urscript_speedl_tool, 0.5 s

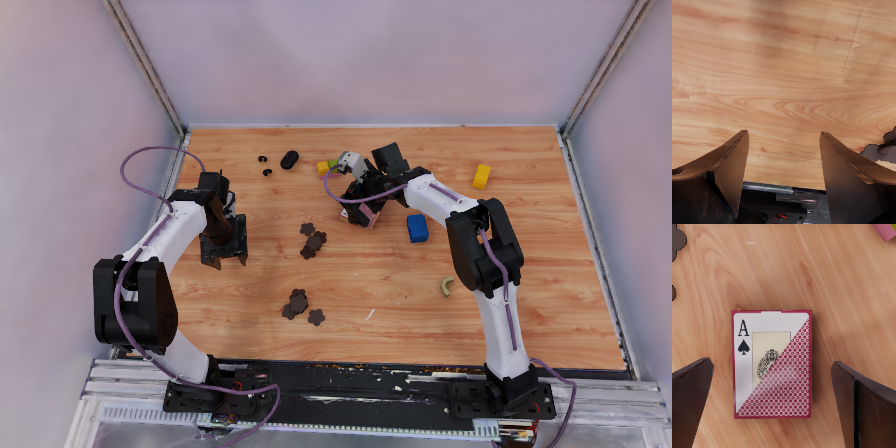R 8 921 606, -63 70 33, 46 0 89, 90. L -296 890 438, -3 99 16, 99 1 14, 52. Camera 973, -5 86 51, 100 5 0

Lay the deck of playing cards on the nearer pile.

speedl(in_tool([-0.019, 0.000, 0.019, 0.00, 0.00, 0.00]), a=5) # right
rq_move(1) # right
speedl(in_tool([0.000, 0.000, 0.000, 0.00, 0.00, 0.00]), a=5) # left
rq_move(109) # left
